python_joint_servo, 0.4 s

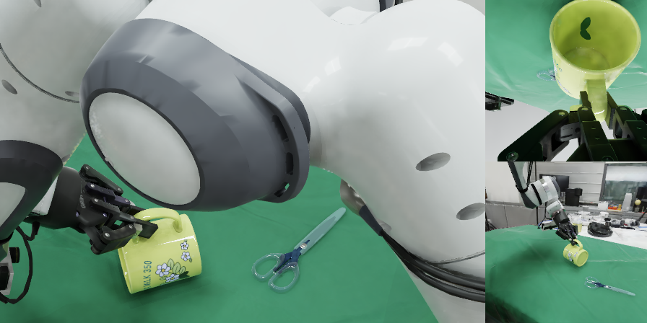R joints 17 40 -3 -98 -36 100 147, 549 -23 108, -30 -70 -65, 92 -40 0, 18. Camera 1 319 813, 53 -50 -69, -68 -73 0
arm.servo_j([0.289, 0.694, -0.052, -1.715, -0.632, 1.753, 2.558])
arm.gripper.move(0.018)

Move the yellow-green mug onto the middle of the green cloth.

arm.servo_j([0.288, 0.691, -0.051, -1.715, -0.631, 1.749, 2.543])
arm.gripper.move(0.000)
